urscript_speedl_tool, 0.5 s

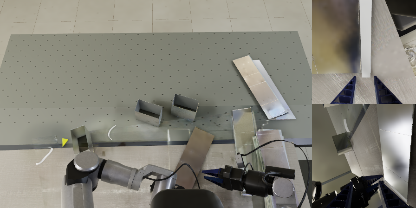R 195 1059 223, -85 41 32, 30 89 -34, 41. L 12 1159 148, 0 100 0, -45 0 -89, 28. Camera 1174, 0 89 46, 100 0 0

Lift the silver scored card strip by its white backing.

speedl(in_tool([0.000, 0.000, 0.000, 0.00, 0.00, 0.00]), a=5) # right
rq_move(155) # right
speedl(in_tool([0.002, -0.001, -0.002, 0.01, 0.00, 0.01]), a=5) # left
rq_move(255) # left
